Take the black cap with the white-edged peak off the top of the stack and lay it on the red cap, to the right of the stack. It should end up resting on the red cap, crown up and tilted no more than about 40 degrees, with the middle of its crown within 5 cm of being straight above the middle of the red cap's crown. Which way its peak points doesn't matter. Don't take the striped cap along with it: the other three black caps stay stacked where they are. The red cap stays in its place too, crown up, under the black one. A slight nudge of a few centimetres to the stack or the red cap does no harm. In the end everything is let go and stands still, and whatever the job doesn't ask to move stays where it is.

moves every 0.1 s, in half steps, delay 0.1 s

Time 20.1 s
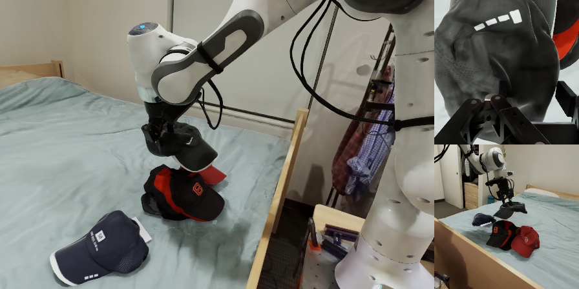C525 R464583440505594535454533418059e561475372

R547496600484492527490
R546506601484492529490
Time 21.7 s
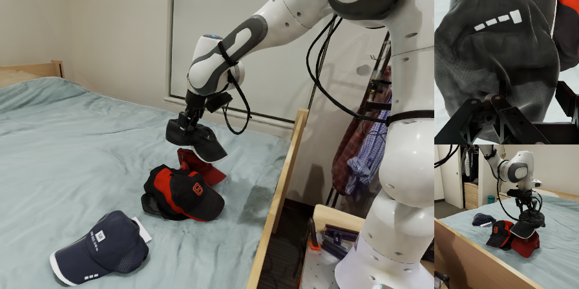C525 R477590471480596520453508412059e567477385

R496502501
hold
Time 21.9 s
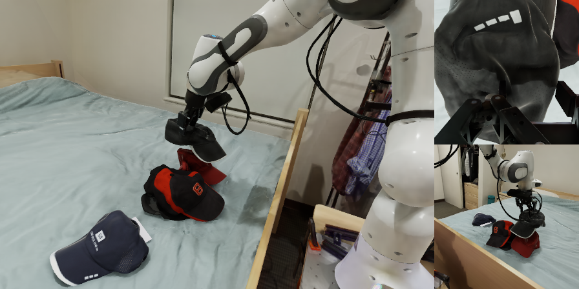C525 R476590471479596520453508412059e567477386

hold
hold
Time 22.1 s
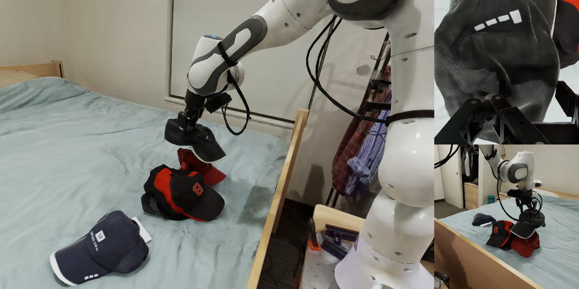C525 R476590471479596520453508412059e567477386

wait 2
R502508498
R502518498
R504542499
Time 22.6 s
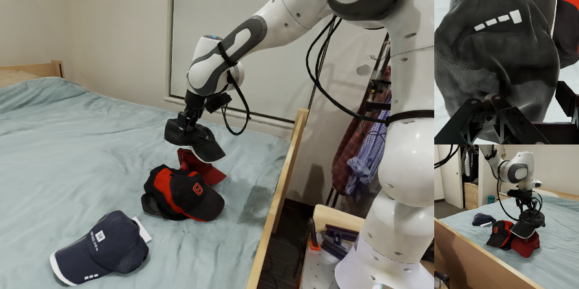C525 R476590471479596520453508412059e567478386

R505560497
R505570497
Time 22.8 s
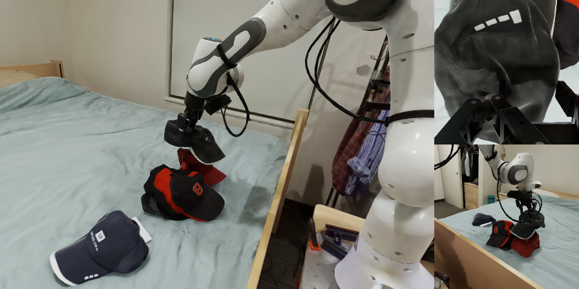C525 R476593471479596520453508412059e566479387

R507572497
R509564498
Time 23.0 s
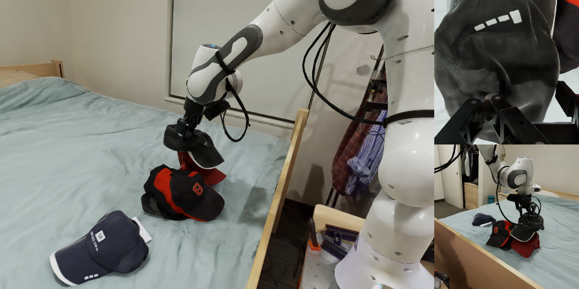C525 R475599471478596519453507412059e564481389

R511554498
R513542499
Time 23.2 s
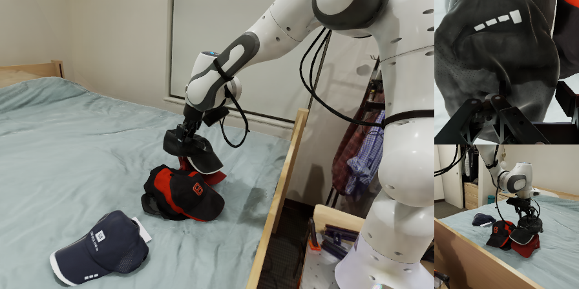C525 R475604471478596518453506412059e563483391

R513534499
R513526499
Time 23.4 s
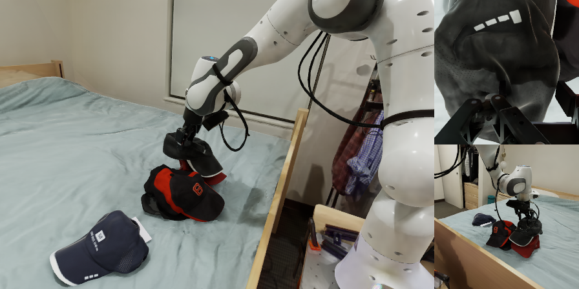C525 R475606471478596519453506412059e562484392

R513524497
R513520495
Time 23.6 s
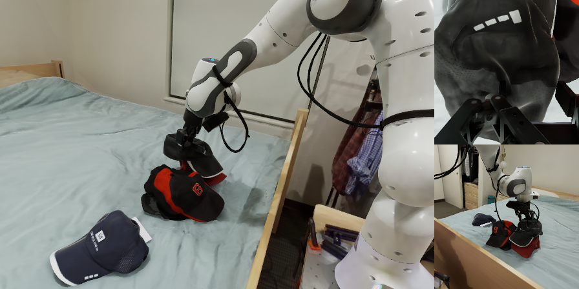C525 R475607472477596519453506412059e562484392

R512516492
R512514492
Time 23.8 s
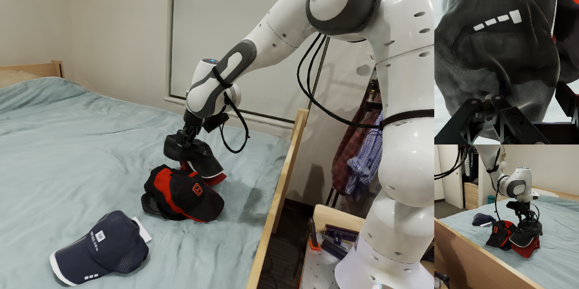C525 R475607472477595519453506412059e562484393

R512514492
R512514492
R512512492
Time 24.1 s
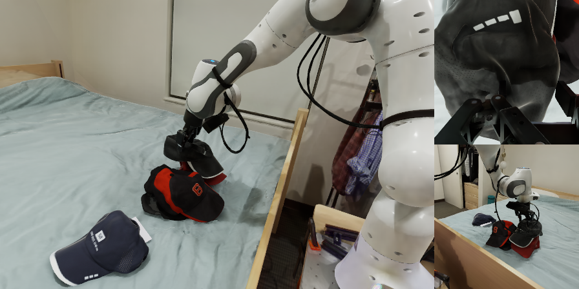C525 R475608472478596519453507412059e562484393

R509506494
R509504496
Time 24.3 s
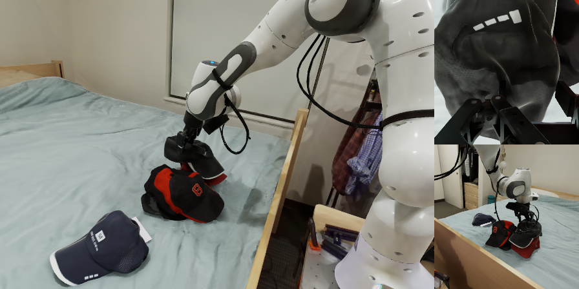C525 R475608471478596520454508411059e562484392

R509502498
R509502498
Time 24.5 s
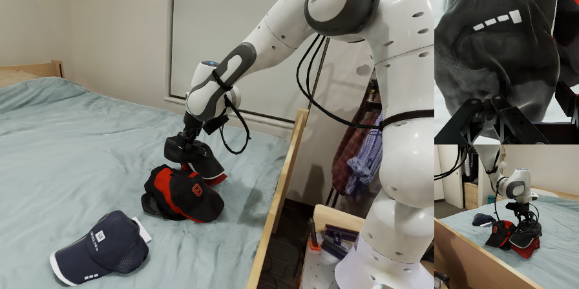C525 R476609471479596520455508411058e561484392

R502496498
R502496498
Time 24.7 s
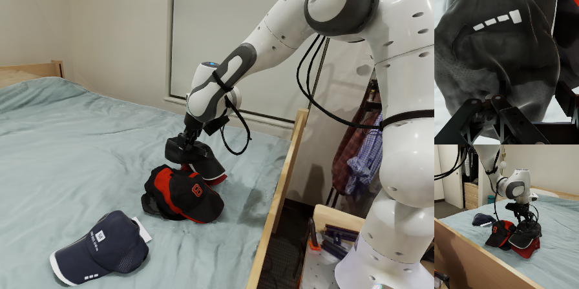C525 R476609471479596520454508412058e561484392

R502496498
R500496498
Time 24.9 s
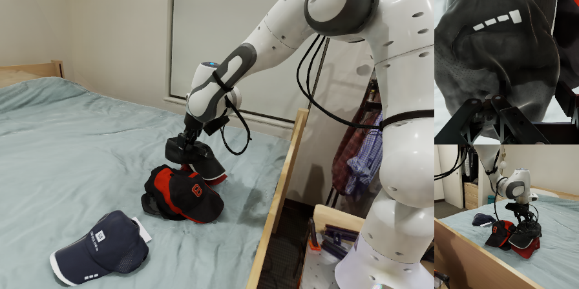C525 R476609471479596520454508412058e561484392

R500496498
R500496498
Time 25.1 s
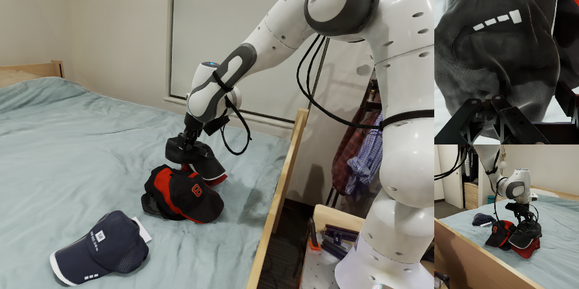C525 R477610471479596520453508412058e561484392

R498494500
R498492500
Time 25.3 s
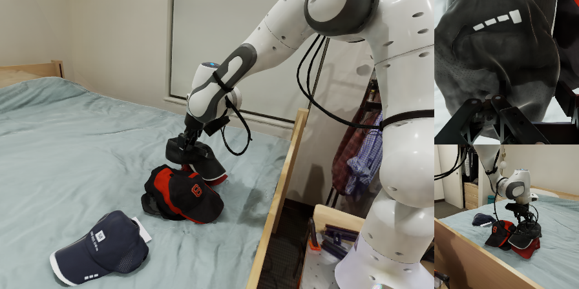C525 R477610471479596520453508412058e561484392

R498492500
R498492500500500500529
R498494500500500500529
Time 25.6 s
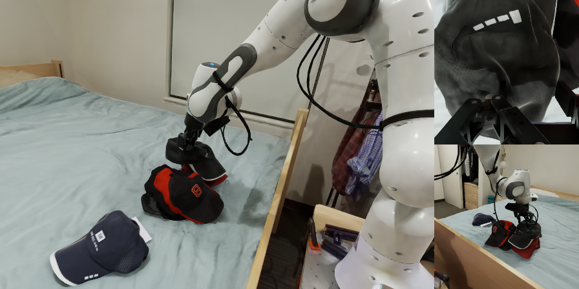C525 R477609471479596520453508412058e561484392

R498496502500500500529
R500498500500500500522
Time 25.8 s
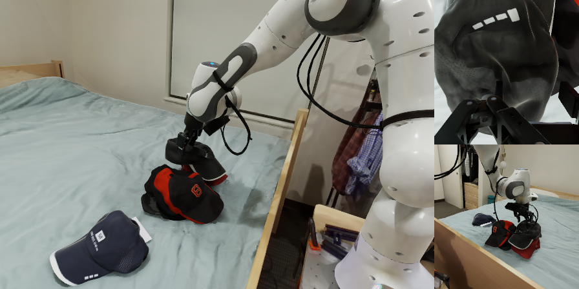C525 R476609471479596520453508412075e561484392

R500500500500500500513
hold
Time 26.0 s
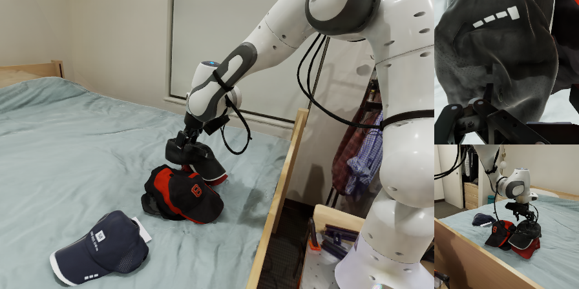C525 R476609471479596520453508412087e562484392

hold
hold
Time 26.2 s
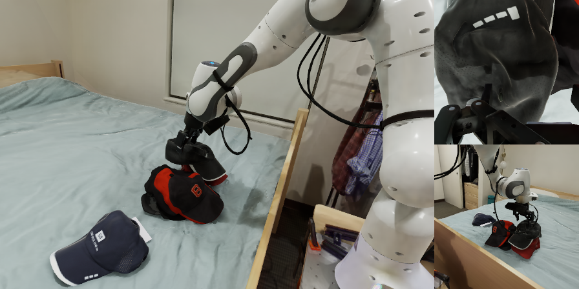C525 R476609471479596520453508412087e562484392

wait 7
R502494500
R502488498
R507468493
R512450490
R520426482
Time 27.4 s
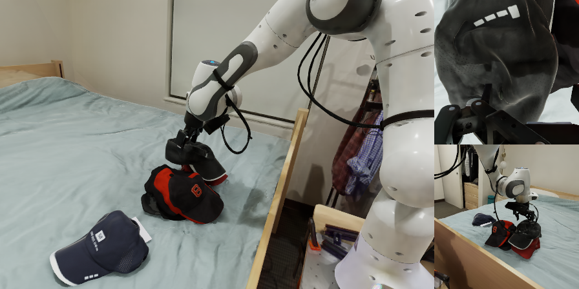C525 R476606471478595521453509412087e562483391

R528408475
R530400472
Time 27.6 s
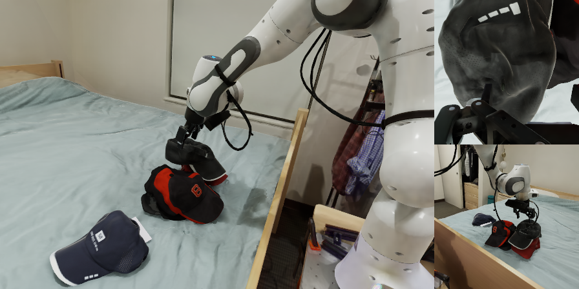C525 R477601471479595522453510412087e565480388

R531402468
R526424471494500499500
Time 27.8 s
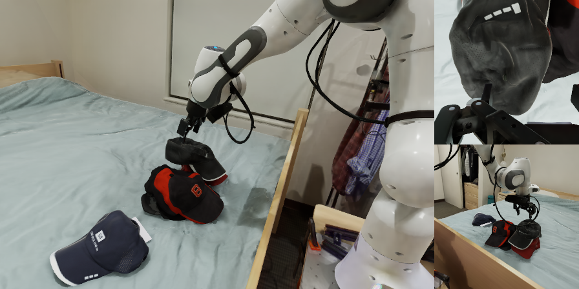C525 R479593470479595523453510412087e567477384

R520446473494500501500
R513472478494498501500
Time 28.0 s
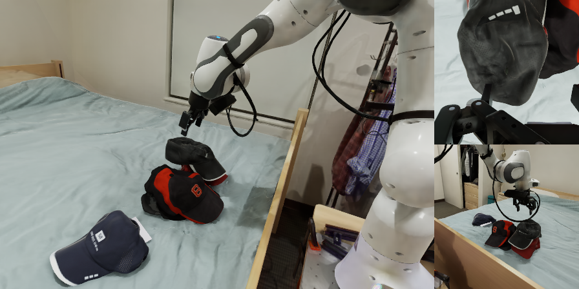C525 R481587468480595523453511413087e570474381

R508490483494498501500
R505500487494498501500
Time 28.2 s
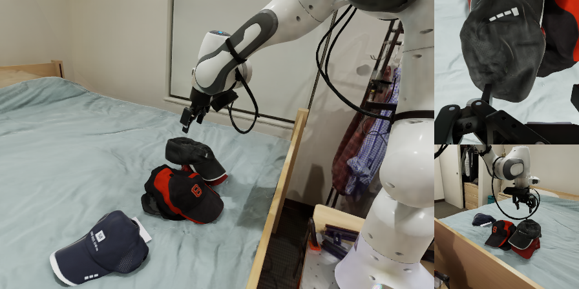C525 R481586468480595523452511413087e571473380

R502502490494498501500
R500500492494498501500
